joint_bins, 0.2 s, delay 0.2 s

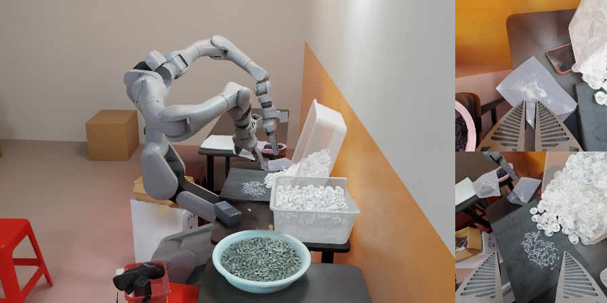R joints -20 -68 -56 -126 103 -73 -1, 409 -60 159, 10 53 -84, 83 -51 -23, 119. L joints -42 56 152 -96 -128 42 12, 526 319 61, 23 -13 -97, -19 -98 9, 18. Camera 492 -1764 819, -10 93 -34, 99 10 0

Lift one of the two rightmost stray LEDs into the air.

144 127 112 133 125 127 136 252 128 128 128 128 128 128 128 38
